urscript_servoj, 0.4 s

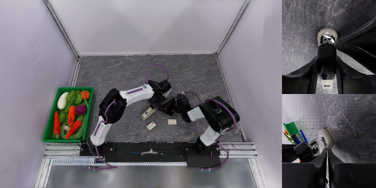R joints 26 96 20 37 -18 75, 265 -80 17, 53 61 -59, -39 -44 -81, 0. L joints -52 125 98 -50 -2 -6, 268 -43 37, 18 -16 -97, -73 -69 -2, 27. Camera -162 16 963, 49 3 -87, 0 -100 -3
servoj([0.4464, 1.6795, 0.3504, 0.6492, -0.3119, 1.3141]) # right
rq_move(255) # right
servoj([-0.9137, 2.1785, 1.7038, -0.8750, -0.0412, -0.1015]) # left
rq_move(168) # left

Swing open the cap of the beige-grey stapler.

servoj([0.4558, 1.7683, 0.3414, 0.7212, -0.2860, 1.3188]) # right
servoj([-0.9129, 2.1773, 1.7016, -0.8708, -0.0155, -0.0962]) # left
rq_move(255) # left
